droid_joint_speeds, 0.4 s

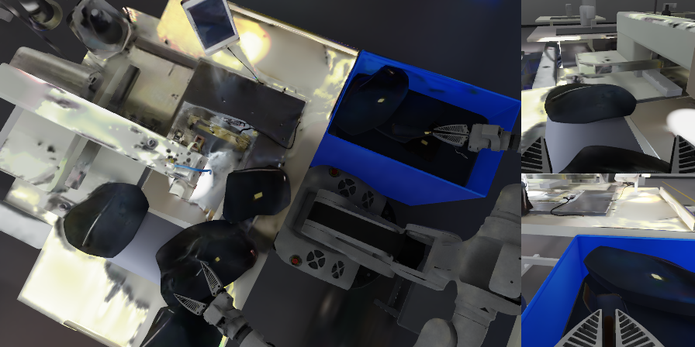R joints -159 12 61 -130 34 0 60, 153 -457 55, 89 13 -44, 15 -99 0, 9. L joints 56 60 6 -89 -55 44 -16, 762 416 211, 90 -23 -37, -25 -97 0, 119. Camera 617 174 1462, 7 -14 -99, -91 -42 0

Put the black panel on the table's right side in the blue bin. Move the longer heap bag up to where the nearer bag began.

[0.02, -0.08, -0.09, 0.17, -0.04, 0.10, -0.07, 1.00, 0.00, 0.00, 0.00, 0.00, 0.00, 0.00, 0.00, 0.00]
